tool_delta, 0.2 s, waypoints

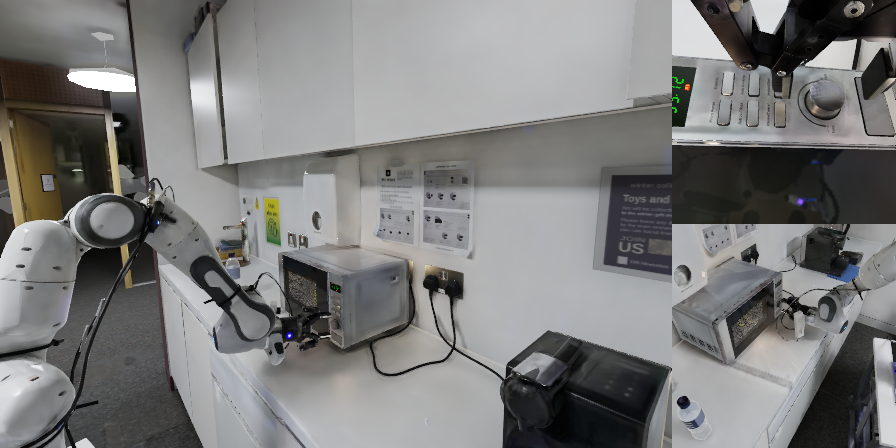R -36 465 979, 87 13 48, -12 99 -6, 58. Camera 556, 0 15 99, 100 2 0

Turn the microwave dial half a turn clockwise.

R498503512500500500499
